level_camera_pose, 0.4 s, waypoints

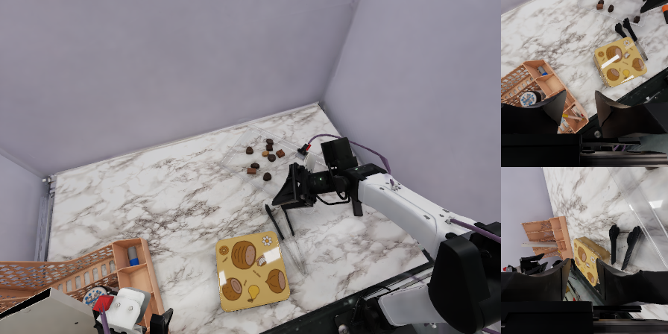R 85 611 263, -83 55 10, 56 82 14, 54. L -197 540 2, 18 56 81, 98 1 -22, 64. Camera 756, 0 85 52, 100 1 0
R521653316417555510556582514054 L451635251518556581598501478064

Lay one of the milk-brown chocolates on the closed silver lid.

R518654326446579529584553510054 L451637251519557580597501476065
